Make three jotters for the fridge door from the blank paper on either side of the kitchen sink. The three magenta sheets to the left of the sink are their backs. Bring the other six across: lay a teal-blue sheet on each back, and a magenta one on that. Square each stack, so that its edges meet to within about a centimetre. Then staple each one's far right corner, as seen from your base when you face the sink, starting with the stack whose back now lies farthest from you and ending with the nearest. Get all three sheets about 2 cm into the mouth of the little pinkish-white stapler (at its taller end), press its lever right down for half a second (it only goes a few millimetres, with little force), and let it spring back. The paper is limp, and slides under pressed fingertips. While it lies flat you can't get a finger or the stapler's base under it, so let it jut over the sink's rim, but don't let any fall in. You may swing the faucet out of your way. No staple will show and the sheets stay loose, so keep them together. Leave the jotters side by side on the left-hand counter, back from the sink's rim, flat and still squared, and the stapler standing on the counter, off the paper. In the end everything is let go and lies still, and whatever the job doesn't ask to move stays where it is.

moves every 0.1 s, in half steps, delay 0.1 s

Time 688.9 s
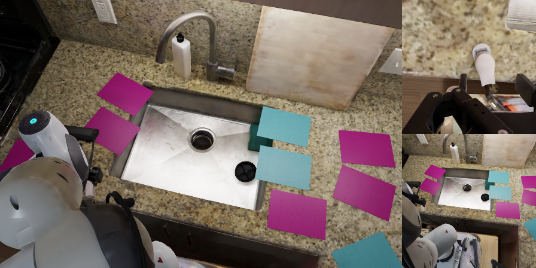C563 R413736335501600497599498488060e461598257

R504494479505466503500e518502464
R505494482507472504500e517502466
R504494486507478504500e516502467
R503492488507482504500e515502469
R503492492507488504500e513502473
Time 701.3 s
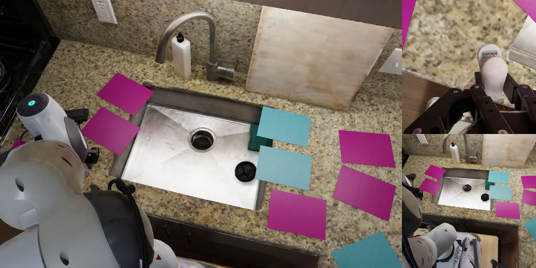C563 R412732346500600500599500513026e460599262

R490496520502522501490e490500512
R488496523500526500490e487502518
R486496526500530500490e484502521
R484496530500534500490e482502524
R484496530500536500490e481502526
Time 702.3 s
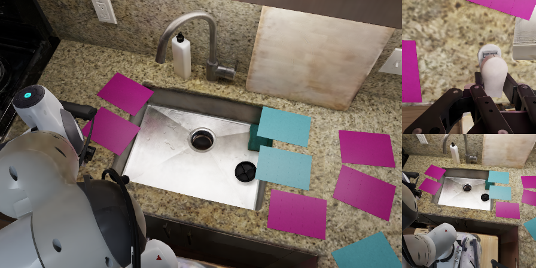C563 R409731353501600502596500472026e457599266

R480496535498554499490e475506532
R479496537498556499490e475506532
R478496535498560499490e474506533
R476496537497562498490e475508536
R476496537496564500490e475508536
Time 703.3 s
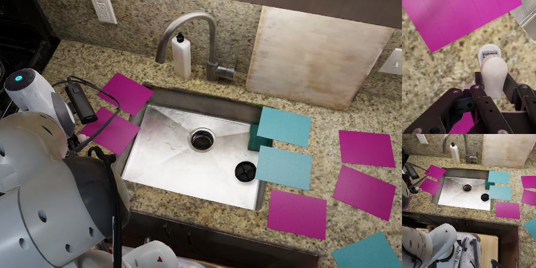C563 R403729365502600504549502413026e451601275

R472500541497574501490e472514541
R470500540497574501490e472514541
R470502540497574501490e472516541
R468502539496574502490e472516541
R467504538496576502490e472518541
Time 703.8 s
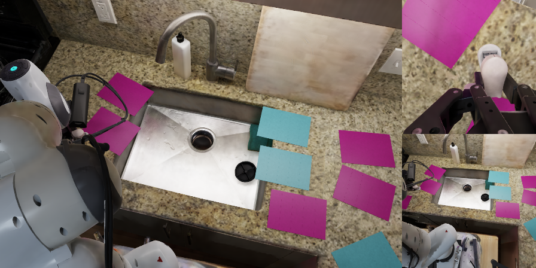C563 R400729372503600504504504400026e447602280

R465504537496576502490e472518541
R464504539496576502490e472520541
R462506538496576502490e472520541
R465506537496576502490e472522541
R465508537496578502490e472522541
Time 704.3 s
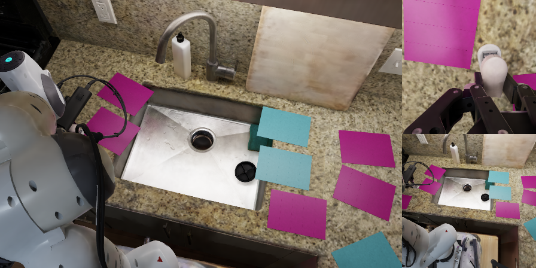C563 R395729379504600504457505410026e444605286

R466508535495578504490e474522541
R464508534495576504490e474524541
R464508534495576504490e475524539
R464510534495576504490e475524539
R464510531495574504490e475526539
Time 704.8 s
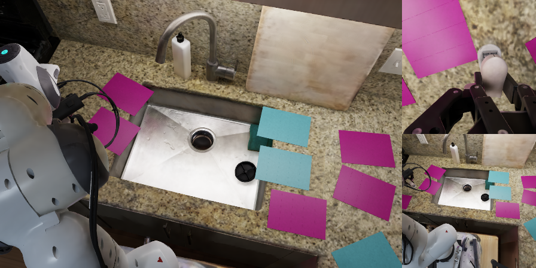C563 R391730385504600504420506440026e440608291

R464512531495574504490e476526537
R465512530494572506490e478526535
R465512530494572506490e478526535
R466512528494570506490e480526535
R467512526495568504490e480526535
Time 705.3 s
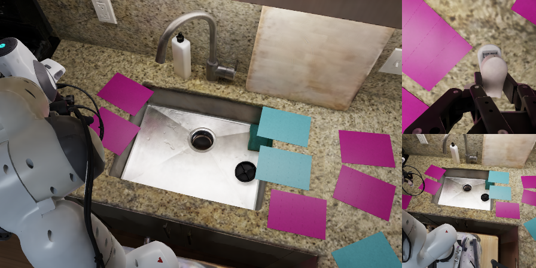C563 R387732390503600504402504482026e437611296

R468512525495566504490e481526533
R468512525495566504490e480526532
R469512523495564504490e481528530
R470512521492562505490e481528530
R471514520492558505490e481528530
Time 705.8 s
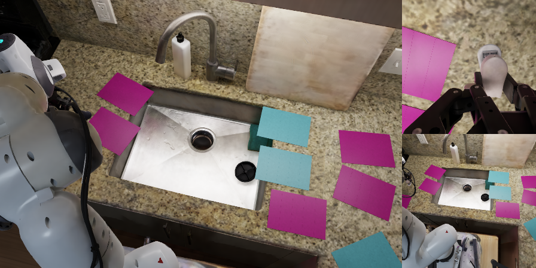C563 R383733395502600504403502524026e435614300

R471514520492556505490e484528530
R471514520492554505490e485526528
R470512517492552505490e485526528
R472512515492548505490e484526525
R473512513493546503490e485524524
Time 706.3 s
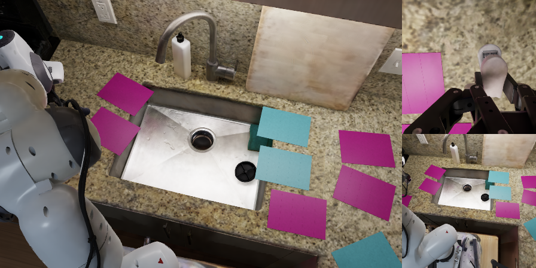C563 R380735399502600503417500556026e433618304

R474512512493544503490e486524522
R475512510493540503490e487522520
R477510509493536503490e488522519
R481510507493532503490e490520520
R482510505493530503490e491518518
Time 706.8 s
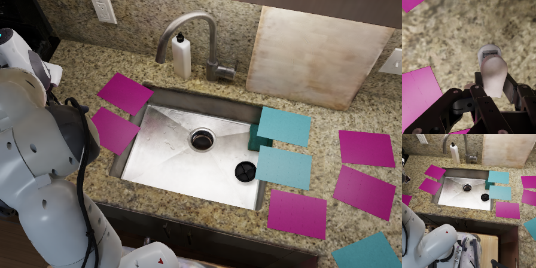C563 R377736402501600503434498575026e431620306

R483510504493526503490e492518516
R483508504493522503490e490516515
R485508502492518502490e491516514
R486506500492514502490e493514512
R487506499492508502490e494512510
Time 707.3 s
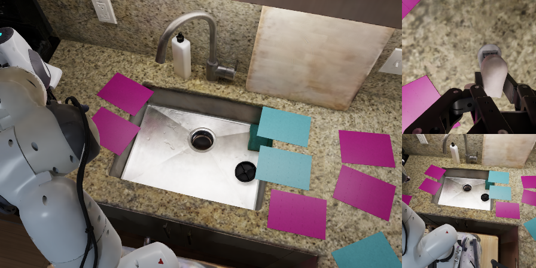C563 R376737403501600503446498584026e431622308

R488506497493506503490e495510508
R489504495493504503490
R487504494493502503490
R489504495493500503490
R492502497
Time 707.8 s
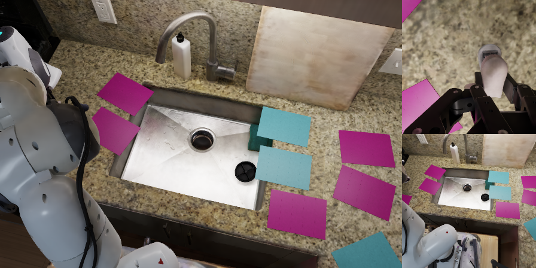C563 R375737403500600501449499586026e431622308

R496502500
hold
hold
hold
hold
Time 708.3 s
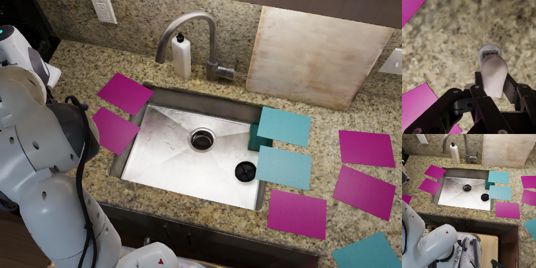C563 R374738403499600500449500586026e430623309

hold
hold
hold
R501514498
R501528498
R501540498
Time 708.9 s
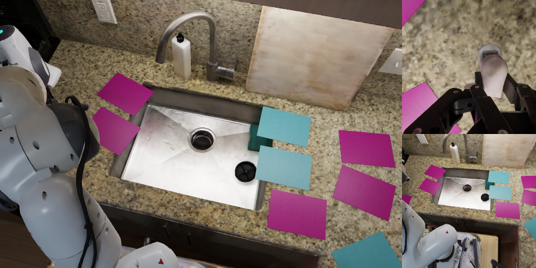C563 R374738403499600499448500585026e430624309

R500546500
R498542503
R497530505
R497522505
R498520506
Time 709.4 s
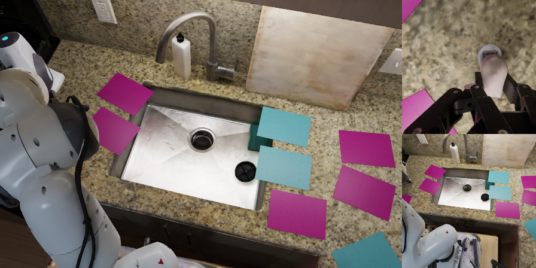C563 R375745402500600498448502585026e429626311

R498520506
R497522505
R497524505
R497520505
R497514505
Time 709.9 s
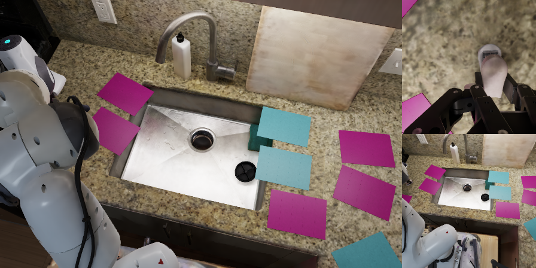C563 R375748403500600498448502585026e428627312

R497508505
R497506505
R497506505
R499506502
R502506501
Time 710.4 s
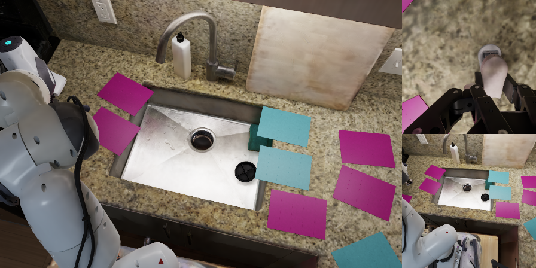C563 R374748403500600499448501585026e428627312

R503506499
R503506499
R503506499503500499534
R503506499503500499534
R503506499503500499534
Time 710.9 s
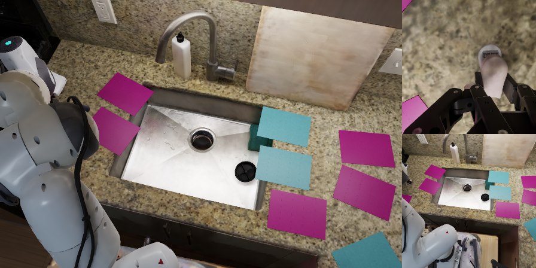C563 R374748403499600499448500585030e428627312

R504504498501500498526
R504500498501500498517
R503496499501500498509
R503494499
R503494499
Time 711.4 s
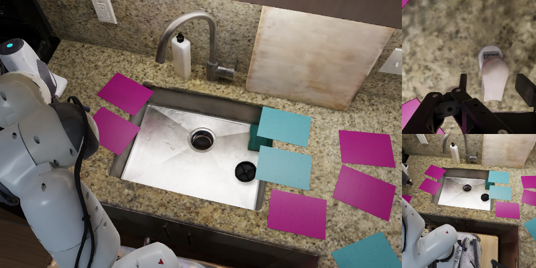C563 R374750403499600500448499585060e428627312

R503494499
R503494499
R503496499
R503496499
R503496499
R504462498
R504428498
R505398496
R504380493
R505410492
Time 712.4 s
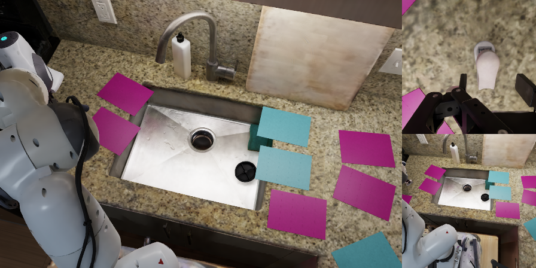C563 R374740404498600501448498585060e430624310

R504448493
R505484496
R504506498495502497500
R504512498495502497500
R502510501
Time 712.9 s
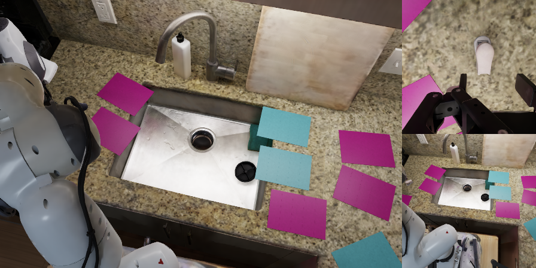C563 R375730403499600501448499585060e432620306

R498506503
R496502507
R494498506
R494498506
R497498505
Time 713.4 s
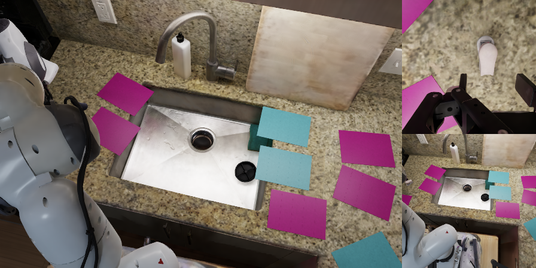C563 R375732403500600500448500586060e431621307

hold
hold
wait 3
R487508473500486500500
R475516446500474500500
R475518442500472500500
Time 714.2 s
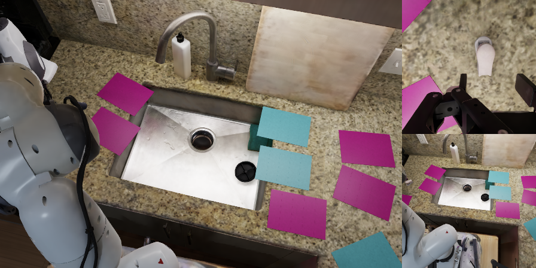C563 R374732403500600500447500585060e431621307

R472522425502466501500
R471520418503460502500
R481514429502464504500
R481512422502462504500
R479510418504458505500
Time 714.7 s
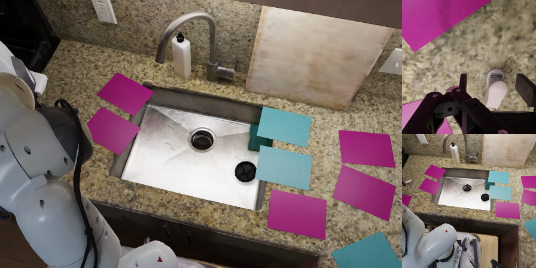C563 R367738391501600498432502573060e429620304

R484508428505464503500
R480510419505462503500
R478512415505458503500
R483508425502464504500
R483508423502462504500
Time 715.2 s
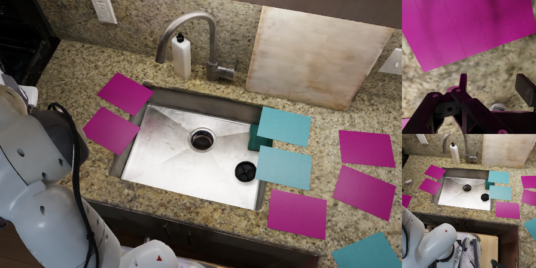C563 R361742379501600498418502557060e428618301

R484508428504462505500
R484506431505464503500
R493502448505472503500
R494500454505476503500
R497498460504478505500
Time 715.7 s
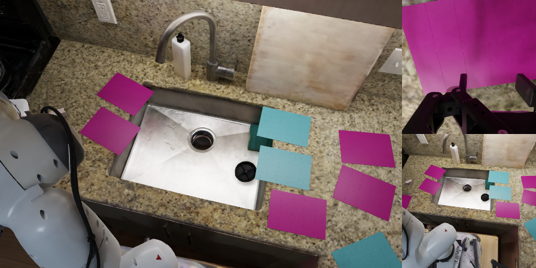C563 R357745368502600498409503542060e428617299

R496498462504478505500
R497496463504480505500
R498496466504482505500
R499494468505484503500
R499494471505484503500
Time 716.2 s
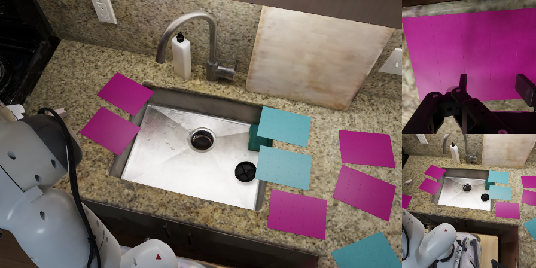C563 R355747364501600498406502534060e427616298

R499494471503484502500
R498494473502486504500
R502492478504488505500
R503490483504492505500
R506490487504492505500
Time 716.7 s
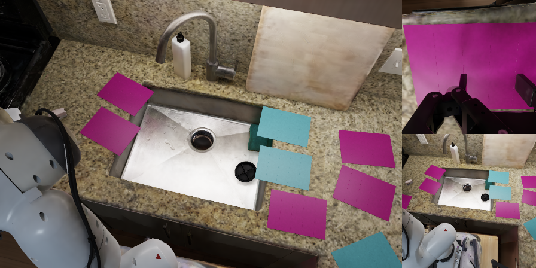C563 R353747361502600498404502529060e427616297

R507488488504494505500
R507488488504494505500
R507488488502494504500
R507490488503494502500
R505492492
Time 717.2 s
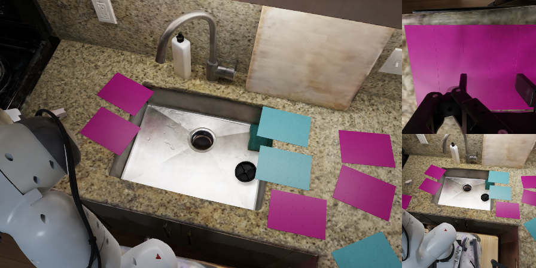C563 R354747360501600499404501527060e427615296

R505496496
hold
R502502504
R500504504
R498504503
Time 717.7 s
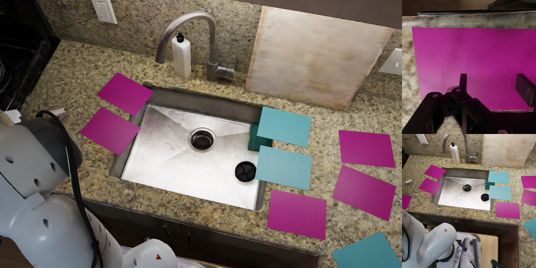C563 R355746359500600500403500526060e429614295

R496504502
R494504501
R494504501
R496504502
R496504502
R496504502
R496504502
R496502502
R495502504
R495500504
R498500503
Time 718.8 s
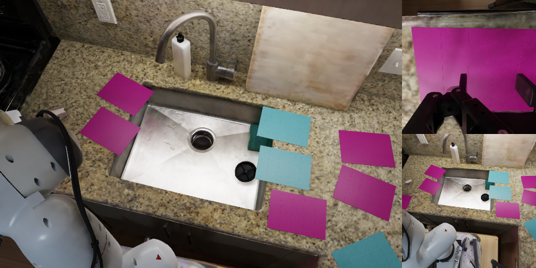C563 R355746359500600500403500526060e429614295

hold
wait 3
R494516501500502500500
R490536505500504500500
R490546505
R491548504
